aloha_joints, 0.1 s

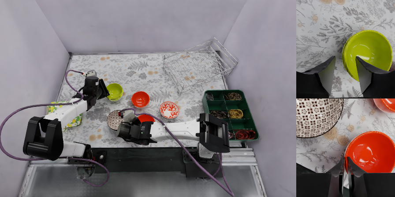R joints 80 96 63 -31 33 35, 138 40 81, 61 26 -75, 56 -81 17, 5. L joints -12 81 42 -3 -10 -27, 363 244 89, 76 3 -66, 23 -94 23, 41. Camera -127 -29 888, 48 1 -88, -1 -100 -1
[-0.207, 1.411, 0.737, -0.056, -0.173, -0.471, 0.47, 1.399, 1.683, 1.105, -0.536, 0.580, 0.606, 0.06]

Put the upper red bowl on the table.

[-0.193, 1.433, 0.710, 0.017, -0.153, -0.457, 0.47, 1.390, 1.693, 1.065, -0.491, 0.569, 0.611, 0.00]
